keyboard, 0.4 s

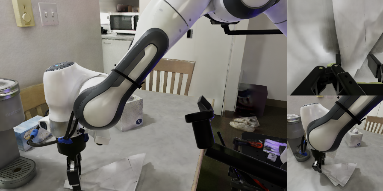R -194 469 505, 0 100 0, 24 0 -97, 51. Camera 492, 0 37 93, 100 0 0

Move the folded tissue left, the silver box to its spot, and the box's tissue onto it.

> d1 z37
